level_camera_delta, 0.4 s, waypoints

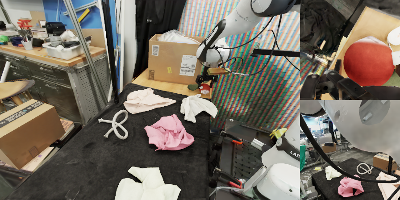R 411 507 913, -1 100 -1, -98 -1 -20, 83. Camera 540, 2 56 83, 100 -4 0

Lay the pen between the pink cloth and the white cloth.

R510420470498491496501
